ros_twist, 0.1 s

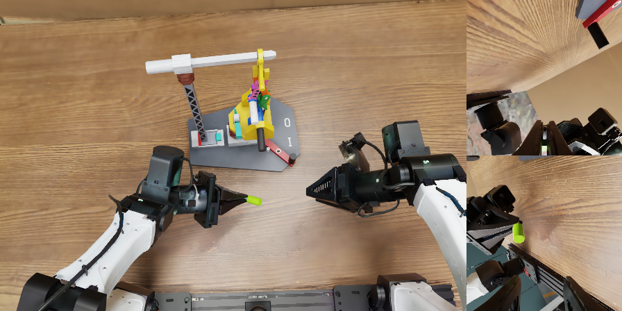R 204 -112 156, 5 79 -61, -16 -60 -79, 32. L 214 34 107, 7 -88 -47, 88 -17 45, 5. Camera 34 27 900, 33 2 -94, -4 -100 -4

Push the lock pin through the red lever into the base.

right_twist: {linear: {x: -0.027, y: 0.041, z: -0.034}, angular: {x: 0.34, y: 0.34, z: 0.07}}
right_gripper: {position: 0.032}
left_twist: {linear: {x: 0.010, y: -0.028, z: 0.000}, angular: {x: -0.11, y: -0.13, z: -0.21}}
left_gripper: {position: 0.000}
